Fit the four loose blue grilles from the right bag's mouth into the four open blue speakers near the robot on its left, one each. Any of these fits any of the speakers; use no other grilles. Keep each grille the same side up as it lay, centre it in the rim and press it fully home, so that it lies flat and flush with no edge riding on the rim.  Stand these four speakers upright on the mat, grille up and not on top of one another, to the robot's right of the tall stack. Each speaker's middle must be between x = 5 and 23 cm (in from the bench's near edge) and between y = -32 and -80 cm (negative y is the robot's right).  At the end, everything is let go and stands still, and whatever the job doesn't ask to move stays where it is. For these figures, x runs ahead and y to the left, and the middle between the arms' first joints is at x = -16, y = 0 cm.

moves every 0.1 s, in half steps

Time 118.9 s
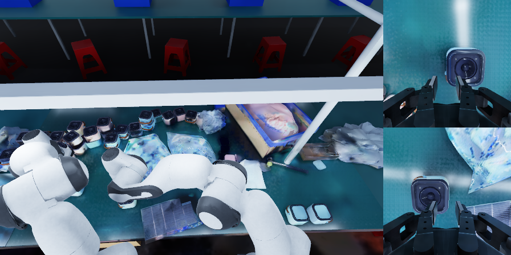C549 R419742352500600499599500515030e523638308 L329744378501600500497500400030e400622303

R500492496
R504494498
R506496500
R508498500
R508498500
R508498500
R508496500
R506496500
R506496498
R506496498
R506522496
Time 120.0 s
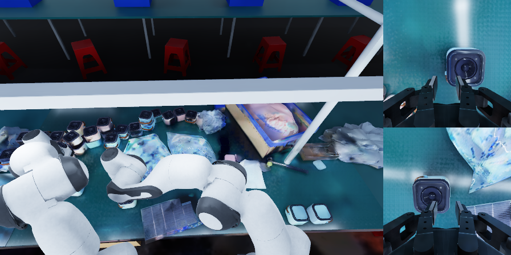C549 R419742352500600500599500515030e523638308 L329744378500600500497500400030e400622303

R506542496
R504552496
R498558498
R490556500
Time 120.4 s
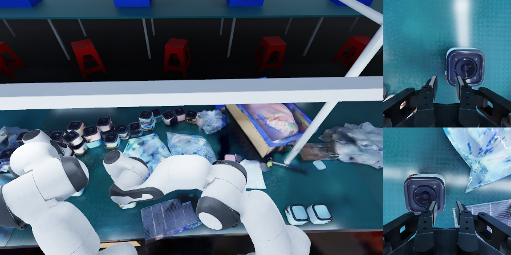C549 R422746351502600499599498515030e523638308 L329744378500600500497500400030e400622303

R484554503
R480550503
R480546505
R478542505
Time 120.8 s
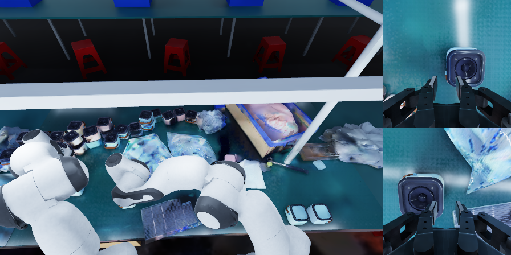C549 R422751351502600499599498516030e522640309 L329744378500600500497500400030e400622303

R480538505
R480536503
R480536503
R480532503
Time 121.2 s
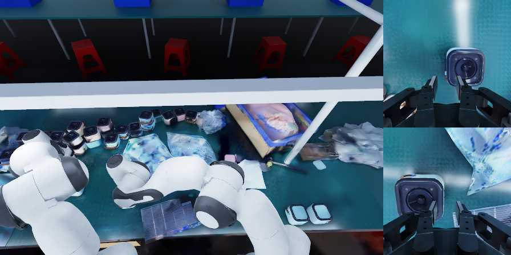C549 R422753351502600499599498516030e521641309 L329744378500600500497500400030e400622303

R480528503
R480524505
R480520505
R482518505
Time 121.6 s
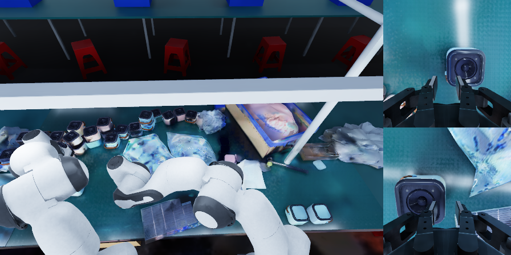C549 R421756351501600500599499515030e521642309 L329744378500600500497500400030e400622303

R486512503
R488506505
R490498504
R494496504
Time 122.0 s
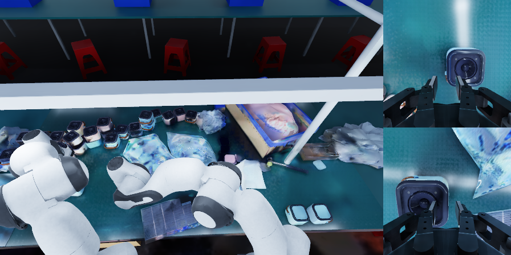C549 R420757351500600500599500515030e520643310 L329744378500600500497500400030e400622303

R498496504
hold
hold
hold
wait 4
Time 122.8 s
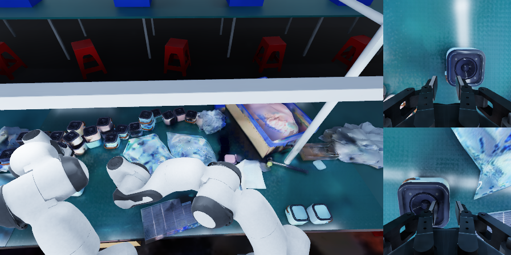C549 R420757352500600500599500515030e520644310 L329744378500600500497500400030e400622303

hold
hold
hold
hold
R500498500500500500470
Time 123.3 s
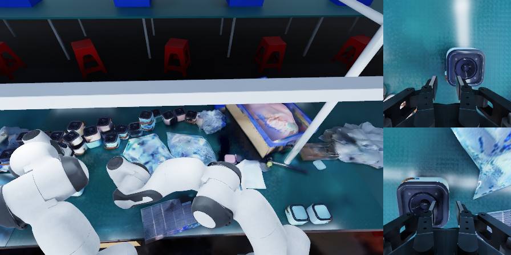C549 R420757352500600500599500515029e520644310 L329744378500600500497500400030e400622303

R500498500500500500470
R500498500500500500471
R500498498500500500487
R500498498500500500491
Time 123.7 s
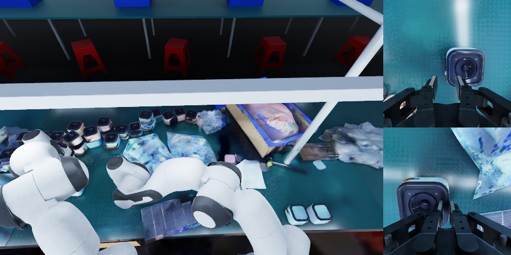C549 R420757352500600500599500515009e520643310 L329744378500600500497500400030e400622303

R500498498500500500491
R500498498500500500491
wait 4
R500470498
R500442498
R510404500
R518372501
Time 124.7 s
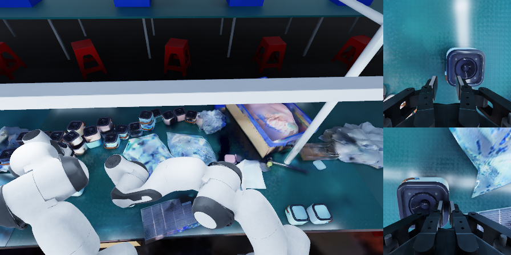C549 R420752352501600500599499515009e521641309 L329744378500600500497500400030e400622303

R540356500
R560354497
R584370494
R604388489494500502491
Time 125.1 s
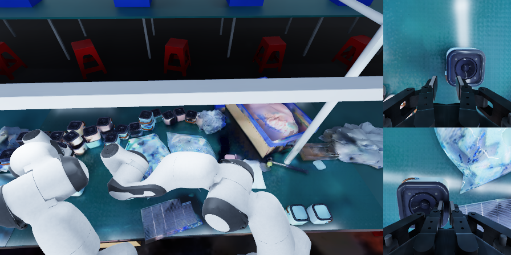C549 R425731355502600503599498514009e528632305 L329744378500600500497500400030e400622303

R609410485492498502491
R607424481492498502491
R579452476492498504491
R551472476492498504491
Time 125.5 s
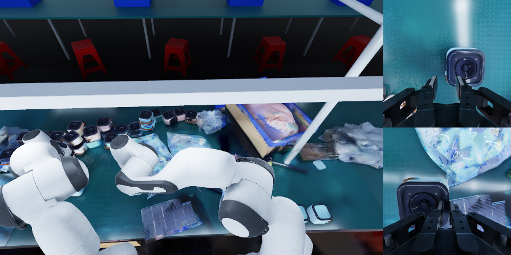C549 R437721356503600504599497514009e537623300 L329744378500600500497500400030e400622303

R529490475490496506491
R515498475490496506491
R509498480490498506491
R509496484492498506491
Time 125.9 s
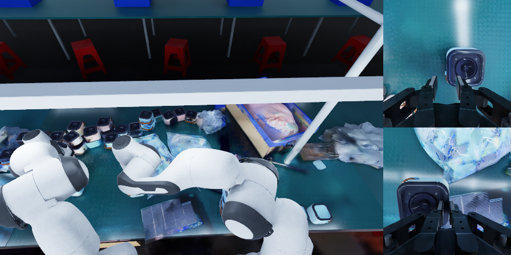C549 R439721354503600501599497514009e538621299 L329744378500600500497500400030e400622303

R508492490494498506491
R506492494498498506491
R504492496
R502496496
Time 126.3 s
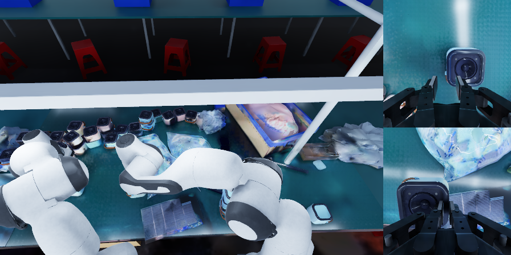C549 R440720353500600500599500515009e540620298 L329744378500600500497500400030e400622303

hold
R496502498
R496504502
R496504502
R496502504
R496502504
R496502504
R496502504
R496502504
R509504518500504500491e500502506
R543508554500512498491e511500512
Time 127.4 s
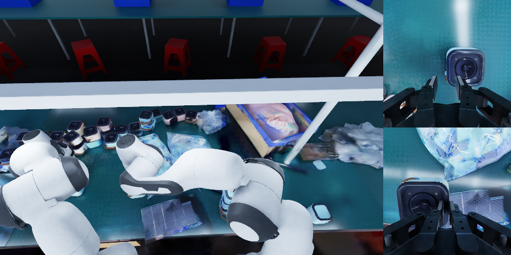C549 R441719353500600500599500515009e541620298 L329744378500600500497500400030e400622303

R599512610502526498491e529494517
R674518664502540496491e551486520
R650516633502534496491e547486514
R709514649504542496491e564478507
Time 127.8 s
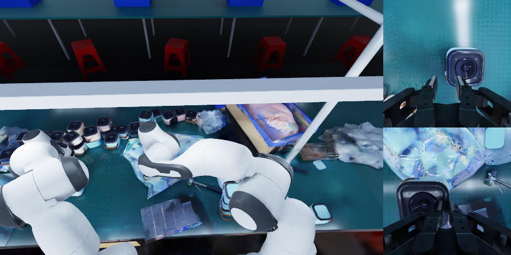C549 R461723376502600501600498498009e546619302 L329744378500600500497500400030e400622303

R771510650504554496491e582470496
R717502600504542496491e567472485
R787502603504554496491e583466476
R697496551502536498491e557474473
